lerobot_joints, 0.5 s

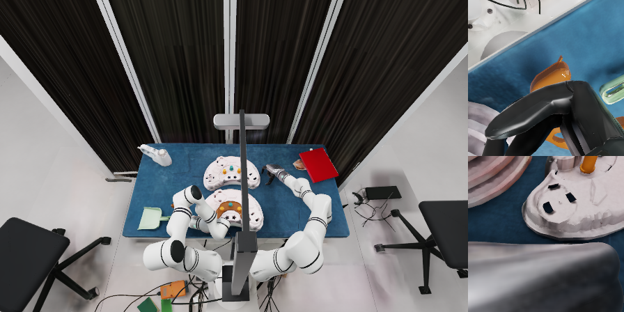R joints 48 -99 37 -38 16 -12 -90, 530 -180 18, -20 61 -77, 97 24 -7, 74, tips -19 82 133, -29 142 144, -35 81 101, -52 80 94, -58 82 63. L joints -86 -112 -8 -91 -68 106 8, 252 265 28, 18 -4 -98, 47 88 5, 38, tips 9 90 127, 24 120 146, 29 81 93, 42 77 76, 60 72 74. Camera -174 23 1278, 56 -1 -83, 1 -100 2
{"right_j1.pos": 47.6, "right_j2.pos": -99.3, "right_j3.pos": 36.6, "right_j4.pos": -38.2, "right_j5.pos": 15.8, "right_j6.pos": -11.8, "right_j7.pos": -89.6, "right_grip.pos": 72, "right_thumb_x.pos": -19.2, "right_thumb_y.pos": 81.9, "right_thumb_z.pos": 132.7, "right_index_x.pos": -29.3, "right_index_y.pos": 141.7, "right_index_z.pos": 143.9, "right_middle_x.pos": -34.8, "right_middle_y.pos": 80.7, "right_middle_z.pos": 100.6, "right_ring_x.pos": -52.1, "right_ring_y.pos": 79.5, "right_ring_z.pos": 94.0, "right_little_x.pos": -58.3, "right_little_y.pos": 82.0, "right_little_z.pos": 62.6, "left_j1.pos": -85.5, "left_j2.pos": -112.0, "left_j3.pos": -8.4, "left_j4.pos": -91.1, "left_j5.pos": -68.0, "left_j6.pos": 106.1, "left_j7.pos": 7.6, "left_grip.pos": 38, "left_thumb_x.pos": 9.5, "left_thumb_y.pos": 89.5, "left_thumb_z.pos": 126.5, "left_index_x.pos": 24.2, "left_index_y.pos": 120.1, "left_index_z.pos": 146.4, "left_middle_x.pos": 29.4, "left_middle_y.pos": 80.9, "left_middle_z.pos": 92.5, "left_ring_x.pos": 41.7, "left_ring_y.pos": 77.4, "left_ring_z.pos": 76.0, "left_little_x.pos": 60.2, "left_little_y.pos": 72.3, "left_little_z.pos": 73.6}

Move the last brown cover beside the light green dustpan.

{"right_j1.pos": 47.6, "right_j2.pos": -99.3, "right_j3.pos": 36.6, "right_j4.pos": -38.2, "right_j5.pos": 15.8, "right_j6.pos": -11.8, "right_j7.pos": -89.6, "right_grip.pos": 79, "right_thumb_x.pos": -19.2, "right_thumb_y.pos": 82.1, "right_thumb_z.pos": 132.5, "right_index_x.pos": -29.3, "right_index_y.pos": 141.3, "right_index_z.pos": 144.0, "right_middle_x.pos": -34.8, "right_middle_y.pos": 80.7, "right_middle_z.pos": 100.5, "right_ring_x.pos": -52.1, "right_ring_y.pos": 79.5, "right_ring_z.pos": 94.0, "right_little_x.pos": -58.3, "right_little_y.pos": 82.0, "right_little_z.pos": 62.7, "left_j1.pos": -84.6, "left_j2.pos": -113.9, "left_j3.pos": -7.5, "left_j4.pos": -86.9, "left_j5.pos": -67.3, "left_j6.pos": 104.3, "left_j7.pos": 9.1, "left_grip.pos": 16, "left_thumb_x.pos": 9.5, "left_thumb_y.pos": 89.5, "left_thumb_z.pos": 126.6, "left_index_x.pos": 24.2, "left_index_y.pos": 120.0, "left_index_z.pos": 146.3, "left_middle_x.pos": 29.4, "left_middle_y.pos": 80.9, "left_middle_z.pos": 92.5, "left_ring_x.pos": 41.7, "left_ring_y.pos": 77.4, "left_ring_z.pos": 76.0, "left_little_x.pos": 60.2, "left_little_y.pos": 72.3, "left_little_z.pos": 73.6}
